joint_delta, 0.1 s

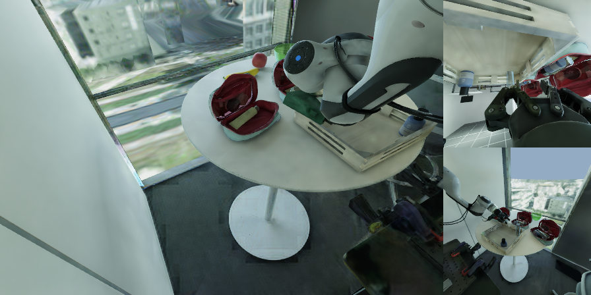R joints 73 50 -60 -127 -21 152 122, 581 -25 99, 26 -74 -62, 96 24 11, 60. Camera 146 562 500, 67 -26 -70, -43 -90 -8

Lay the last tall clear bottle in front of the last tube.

R500464472434471549465499
